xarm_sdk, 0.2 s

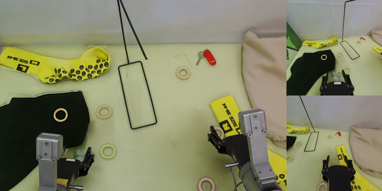R 384 -197 102, 78 14 -60, 18 -98 0, 64. L 333 172 73, 76 -7 -64, -10 -100 0, 57. Camera 154 -5 851, 39 2 -92, 1 -100 -1
right.set_servo_cartesian([384.3, -197.4, 102.5, 180.0, -52.9, 10.4])
right.set_gripper_position(771)
left.set_servo_cartesian([332.6, 172.3, 73.0, -179.9, -49.8, -5.8])
left.set_gripper_position(689)

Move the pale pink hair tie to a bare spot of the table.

right.set_servo_cartesian([349.7, -185.4, 85.2, 180.4, -51.7, 11.2])
left.set_servo_cartesian([332.6, 172.0, 73.0, -179.8, -49.8, -5.8])
left.set_gripper_position(678)
